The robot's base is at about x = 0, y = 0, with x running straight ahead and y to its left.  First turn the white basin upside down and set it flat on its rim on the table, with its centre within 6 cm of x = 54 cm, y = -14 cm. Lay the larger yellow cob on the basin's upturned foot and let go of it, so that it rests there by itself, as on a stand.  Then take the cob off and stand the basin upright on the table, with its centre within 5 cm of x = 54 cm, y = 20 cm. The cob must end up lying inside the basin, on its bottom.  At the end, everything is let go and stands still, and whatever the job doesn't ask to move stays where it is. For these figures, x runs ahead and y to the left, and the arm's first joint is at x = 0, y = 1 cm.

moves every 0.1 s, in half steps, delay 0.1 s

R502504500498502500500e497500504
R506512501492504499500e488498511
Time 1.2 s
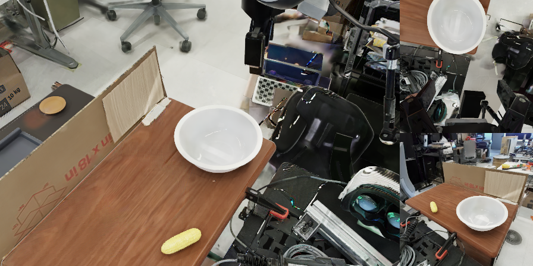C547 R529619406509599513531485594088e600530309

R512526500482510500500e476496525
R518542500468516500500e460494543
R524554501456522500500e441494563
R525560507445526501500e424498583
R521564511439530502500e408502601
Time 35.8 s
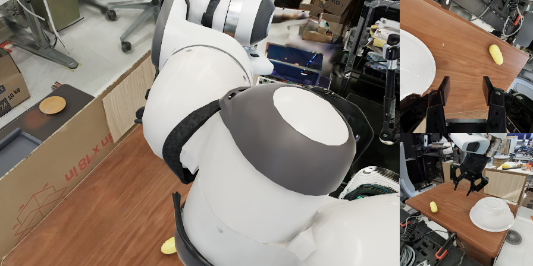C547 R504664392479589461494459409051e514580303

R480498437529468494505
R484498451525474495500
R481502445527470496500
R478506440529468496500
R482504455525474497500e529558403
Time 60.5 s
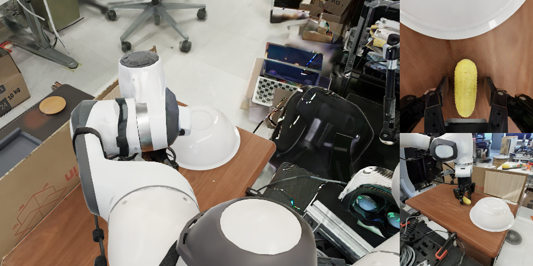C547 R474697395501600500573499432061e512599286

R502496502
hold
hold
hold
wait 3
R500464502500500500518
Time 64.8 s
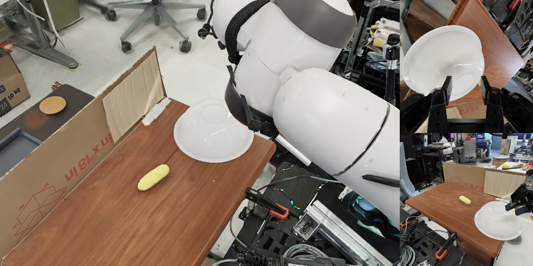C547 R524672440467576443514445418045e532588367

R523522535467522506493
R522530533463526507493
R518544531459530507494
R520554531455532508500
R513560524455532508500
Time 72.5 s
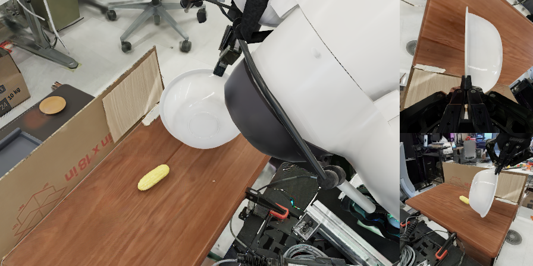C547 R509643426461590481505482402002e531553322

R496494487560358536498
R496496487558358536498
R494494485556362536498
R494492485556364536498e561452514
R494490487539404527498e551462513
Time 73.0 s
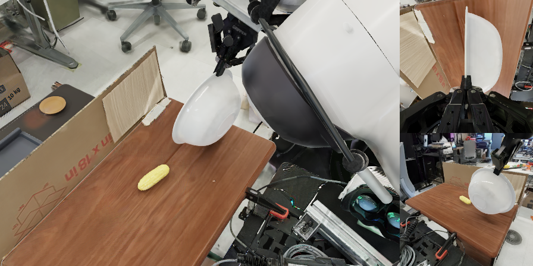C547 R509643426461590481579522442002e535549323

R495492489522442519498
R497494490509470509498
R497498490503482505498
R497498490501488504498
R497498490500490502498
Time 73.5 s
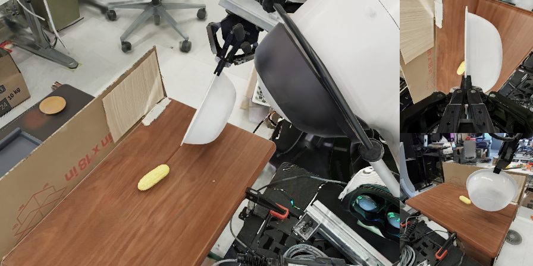C547 R509642425459589481589535472002e538547324

R497496492499492504498
R497494494499496504498
R498494498
R500496498
hold
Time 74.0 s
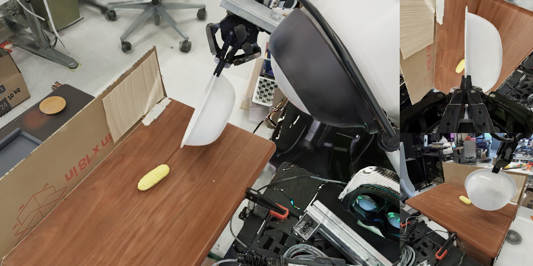C547 R509642424459589479590536476002e541545324

hold
R500504500
R500504500
R502504502
R502504502
R502504502
R502502502
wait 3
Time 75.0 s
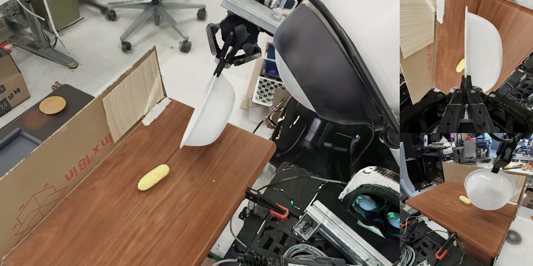C547 R509642424458588479590536475002e542544324

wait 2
R500496502
R500496502
R498496502
R486500482500496514498
R475504462502490527498
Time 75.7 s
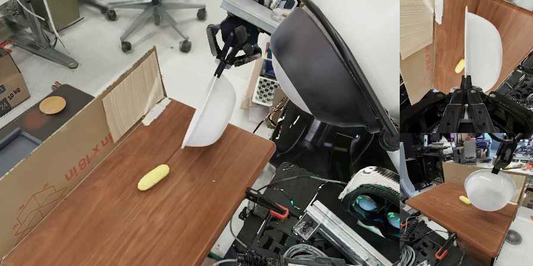C547 R509642424459589479590536476002e542545324

R464510441503484541498
R458514424503480551498
R455514415504478557498
R454512411504478559498
R450510408504480559498e575460510
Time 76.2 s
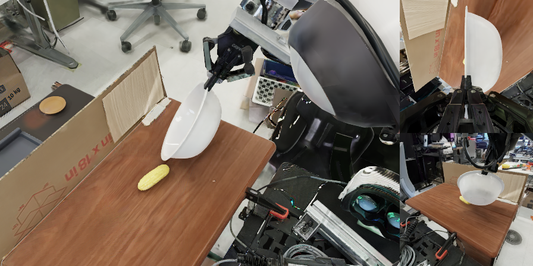C547 R502645415444579476583554487002e545542322

R448510408502480559498e569466515
R457506428502486547498
R456508425502486543498
R452508423502486543498
R449510416502486543498
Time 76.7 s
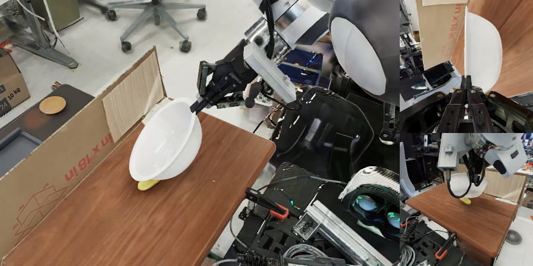C547 R495649401428563471566575496002e552538322

R448514410501486540498
R450514410501488538498
R450512410501488538498
R463504432500492530498
R464504435500492530498
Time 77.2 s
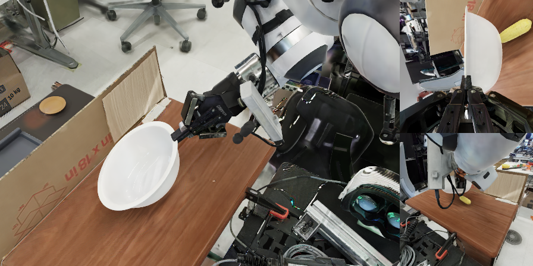C547 R486654386420549465551586503002e553538323

R463506432500492530498
R458510424502492533498
R468510437500494526498
R468516435501494524498
R467520433502494527498
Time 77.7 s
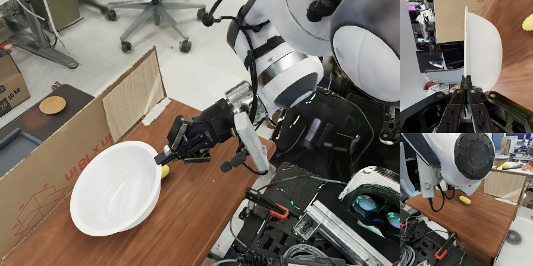C547 R479656373416538461538592506002e550539324

R462524426502492529498
R472520442501494522498
R473530444501494520498
R471536444501496520498
R473536448501496520498
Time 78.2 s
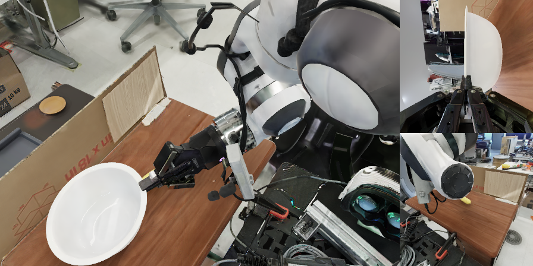C547 R472660361414528457527596509002e543544322

R476550450500498514498
R481556461501500510498
R486552472501500508498
R494548485499500508498
R500540498499502508498
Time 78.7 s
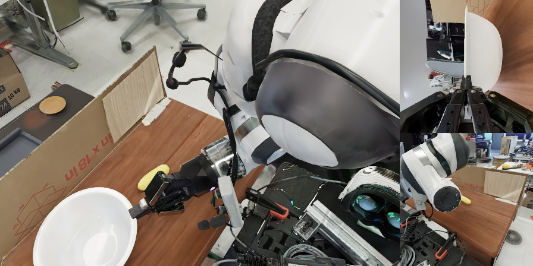C547 R468670352414524455522597510002e534550321

R505534505499502508498
R507526507499502506498
R509528507
R509530507
R511534508
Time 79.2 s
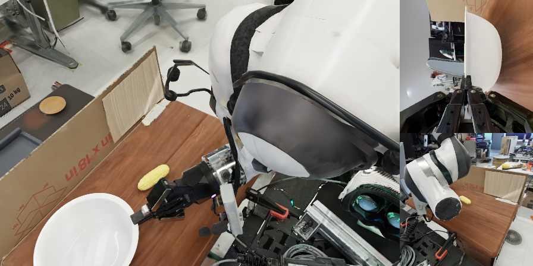C547 R468673352413521455519598509002e529555323

R513536508
R515538508
R513536506
R510532503
R508528503
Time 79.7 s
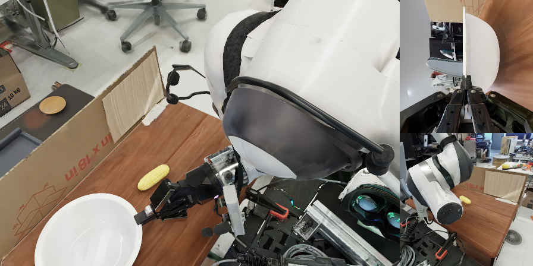C547 R469675353413520455519598508002e527557324

R508528503
R508528503
R508526501
R506526501
R504522501
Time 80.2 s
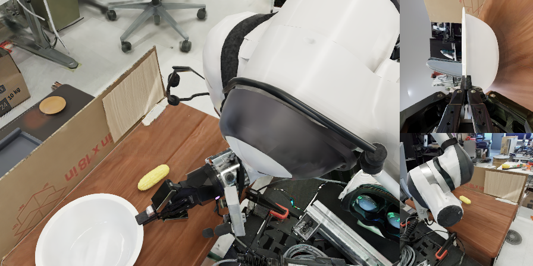C547 R470676353413520456518598509002e527558325

R502516498
R499510496
R497504495
R497500495
R499498496
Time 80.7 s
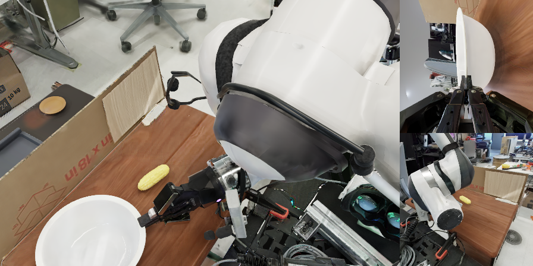C547 R471679354413521456519598509003e525560326

R498498498
hold
hold
R500498498500500500536
R500498498500500500536
R500496498500500500533
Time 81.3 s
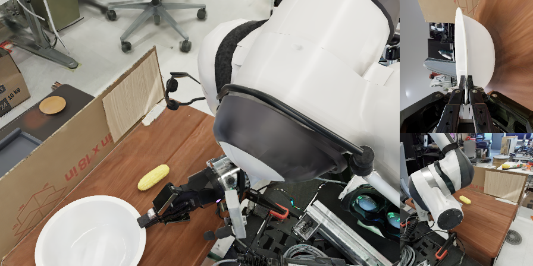C547 R471679353413521456519598509010e525560325

R498490500500500502523
R499490504500502502514
R499490506
R499490506
R499490506
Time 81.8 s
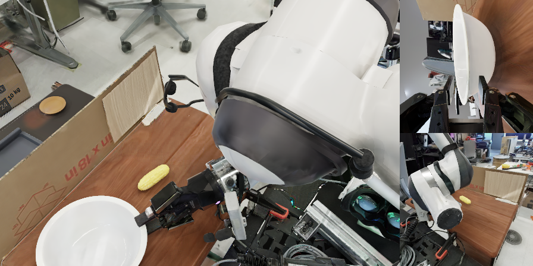C547 R470680353413522455520598510039e525560325

R499490506
R499490504
R502490502
R502492500
R502496500
R527492510499502496500
R551486523499504494500
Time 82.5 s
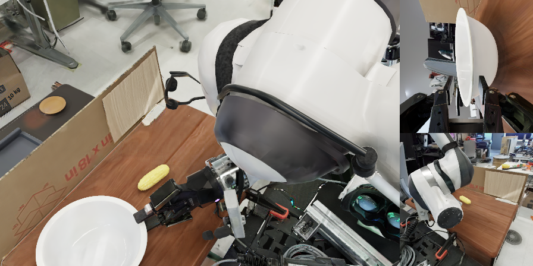C547 R470678354413521456519598510039e526559325

R557476524497514479500
R550468517494520469500
R532462502491526460500
R516454484490526458500
R509454479488528458500
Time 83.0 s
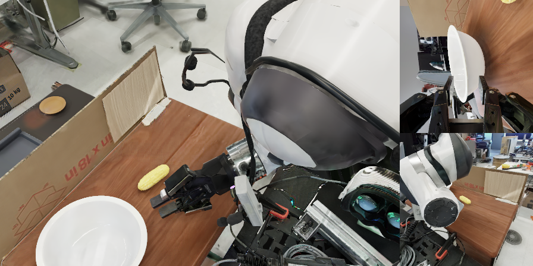C547 R478677361412536467536593506039e535550322

R509456481487530460500
R510464489487530460505
R508468497487530462505
R503476508487528462505
R497480520489528462500
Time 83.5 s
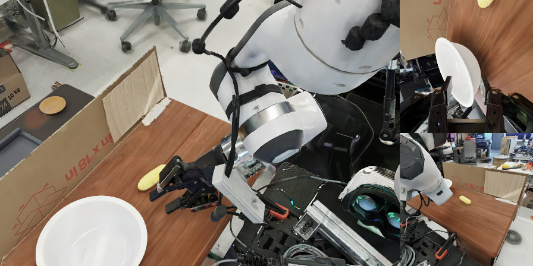C547 R480673361421559483561579491045e559535318

R489488535491528460500
R481494548495528459500
R474504555496528457500
R472514559498528455500
R471524565501528452506
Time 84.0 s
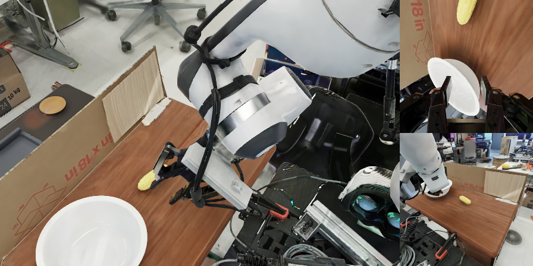C547 R480671367436576491575560471046e566532320

R473532567503528450506
R474538569503528448506
R478540572503530446500
R478542574501530446500
R478544572499530447500e368592430
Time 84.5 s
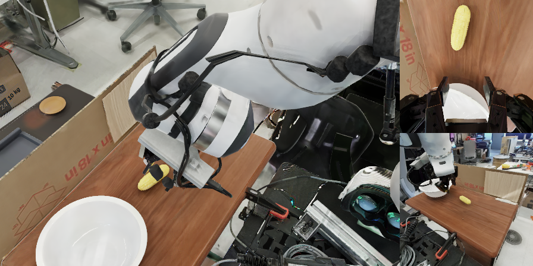C547 R477674378458591498580537453054e551538309

R483544568499528449505e375598443
R485542563498524453505
R487538553498518457500
R489532537498510467500
R490528529500508474500
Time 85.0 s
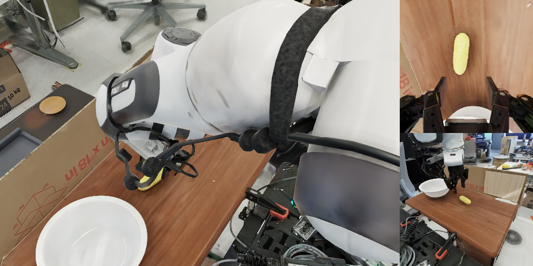C547 R475678388481598501577516439059e536549302

R491526523499508476500
R489524519497506477500
R489522519497506477500
R489522519495506477500
R491522519495506477500
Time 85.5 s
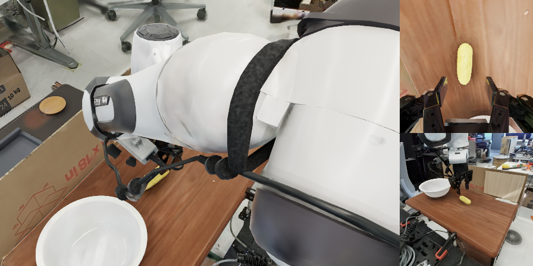C547 R474680392491600502574508433059e529556301

R492522513497504479500
R493520507498500484500
R494518501498498486500
R497516495498496488500
R497516495497496490500
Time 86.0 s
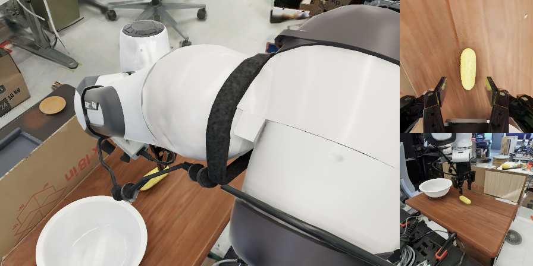C547 R473681395496600502572504430059e525560301

R497514494497496492500
R496512497497498494500
R498508500
R498504502
hold
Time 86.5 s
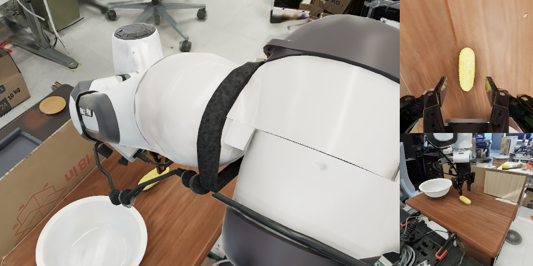C547 R473683394500600500572500431059e524562301

hold
hold
R501498496
R501498496
R501498496
R501498496
R501498496
R501498496
R501498496
R501498496
R501498496
R501498496
R501498496
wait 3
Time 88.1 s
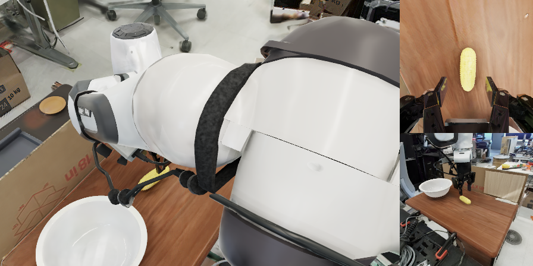C547 R473683394500600500572500431059e524562302

hold
hold
hold
hold
hold
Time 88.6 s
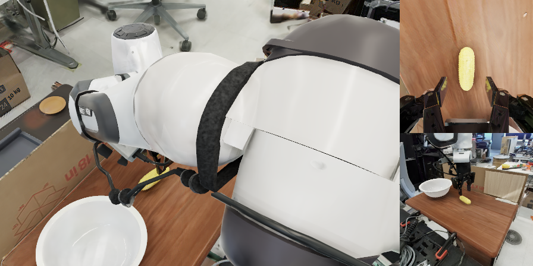C547 R473683394500600499572499431059e524562302

hold
R500526502502502498500
R498550502502506498500
R495570503502508500500
R497580510504508501500
R498574518504506501500
R499564522
R495544524
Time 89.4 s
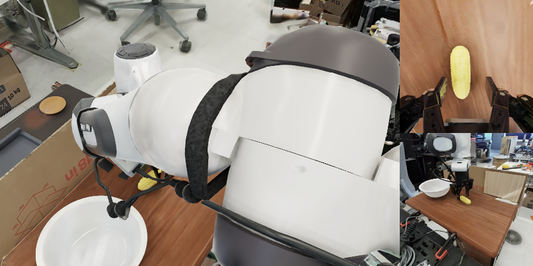C547 R473692391501600498570498429059e521565303

R491528525
R487518524
R487514522
R491514519504498501460
R496512514502498498460
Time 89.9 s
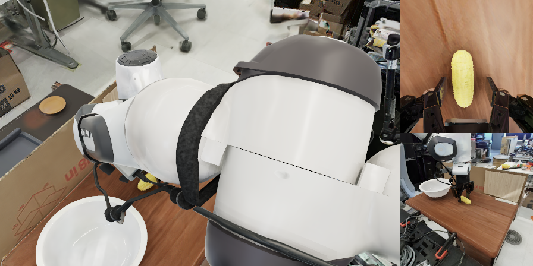C547 R473696393500600499569499428057e520568303

R499508508502498498460
R500504502502498500460
R498500498500498500466
R501498496500500500473
R503498496500500500474
